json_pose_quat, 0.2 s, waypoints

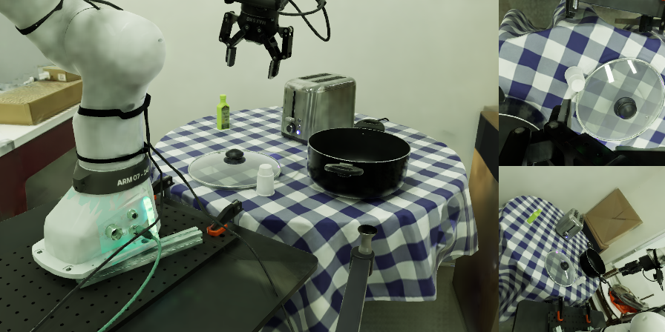R 281 -93 300, -1 19 -98, -16 97 19, 83. Camera -436 -595 471, 75 53 -39, 58 -82 0
{"arm": {"position": [0.281, -0.093, 0.300], "rotation": [0.005, -0.082, 0.992, 0.094], "gripper": 0.083}}

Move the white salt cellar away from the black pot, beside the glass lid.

{"arm": {"position": [0.312, -0.090, 0.223], "rotation": [-0.003, -0.095, 0.994, 0.056]}}
